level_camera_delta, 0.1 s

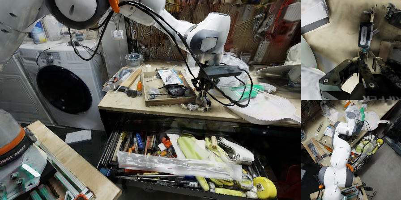R 249 409 593, 2 100 1, -99 2 -13, 19. Camera 438, -1 60 80, 100 1 0

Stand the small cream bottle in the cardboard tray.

R499497500500500500501
